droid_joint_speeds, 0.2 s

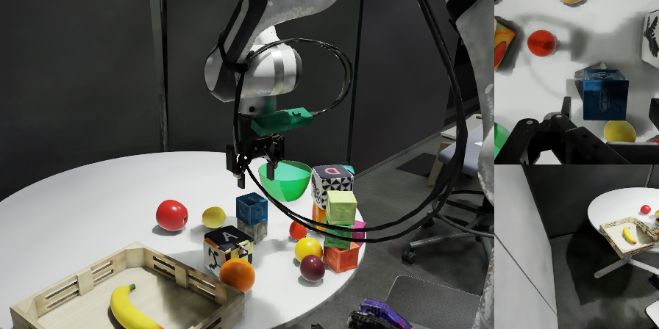R joints -22 34 -13 -105 10 138 -13, 532 -365 153, -1 -1 -100, 44 90 -1, 78. Camera 73 502 580, 45 -81 -36, -87 -49 0

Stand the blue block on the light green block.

[0.00, 0.00, 0.00, 0.00, -0.01, -0.01, 0.01, 0.11]
